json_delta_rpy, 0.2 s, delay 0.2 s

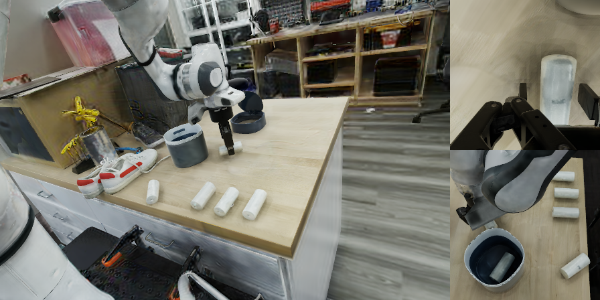R 611 21 19, -1 0 -100, 81 59 -1, 58. Camera -21 -418 433, 71 52 -48, 48 -85 -22

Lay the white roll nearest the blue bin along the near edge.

{"arm": {"position": {"x": -0.2, "y": 0.2, "z": -0.3}, "rotation": {"roll": -0.2, "pitch": 0.2, "yaw": 0.0}, "grip": 0.05}}
